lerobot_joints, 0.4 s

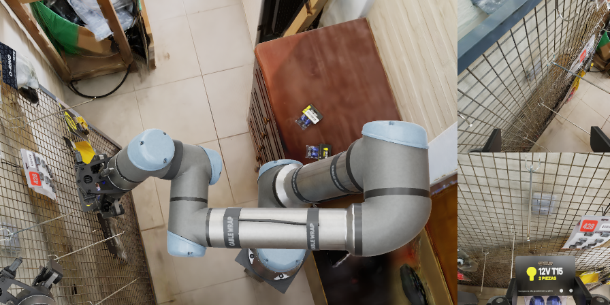R joints -58 -65 -127 -45 100 -19, 414 -74 493, 36 43 -83, 80 -60 4, 58. L joints -77 -54 -111 -77 83 12, 374 143 613, 48 -2 -88, -2 -100 1, 87. Camera 42 -67 1764, 14 -20 -97, -83 -56 0
{"right_j1.pos": -58.0, "right_j2.pos": -65.4, "right_j3.pos": -126.7, "right_j4.pos": -45.1, "right_j5.pos": 99.9, "right_j6.pos": -19.4, "right_grip.pos": 66, "left_j1.pos": -76.7, "left_j2.pos": -54.2, "left_j3.pos": -110.9, "left_j4.pos": -76.9, "left_j5.pos": 82.5, "left_j6.pos": 11.8, "left_grip.pos": 99}

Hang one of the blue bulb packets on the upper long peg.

{"right_j1.pos": -55.9, "right_j2.pos": -63.8, "right_j3.pos": -127.0, "right_j4.pos": -45.4, "right_j5.pos": 100.5, "right_j6.pos": -15.3, "right_grip.pos": 66, "left_j1.pos": -76.7, "left_j2.pos": -54.2, "left_j3.pos": -110.9, "left_j4.pos": -76.9, "left_j5.pos": 82.5, "left_j6.pos": 11.8, "left_grip.pos": 99}
